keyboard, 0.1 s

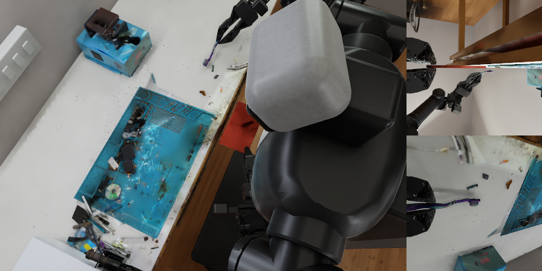R 62 918 745, -66 66 -35, -75 -53 41, 10. L 147 954 318, -7 1 100, -1 -100 1, 4. Camera 959, 0 93 36, 100 0 0

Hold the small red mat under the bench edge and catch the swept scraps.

R> x10 L> d2 f1 w6 x4
